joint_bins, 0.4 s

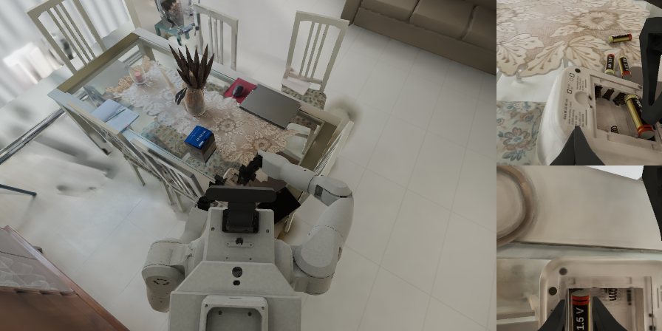R joints -58 -31 89 80 4 27 56, 516 31 64, -28 51 -81, 44 82 37, 19. L joints -17 14 -11 -106 5 17 13, 516 113 79, 84 -43 -34, -46 -89 0, 0. Camera -101 -11 1387, 48 0 -88, 3 -100 2

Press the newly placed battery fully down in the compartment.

130 131 129 122 130 131 125 10 128 128 128 128 128 128 128 0
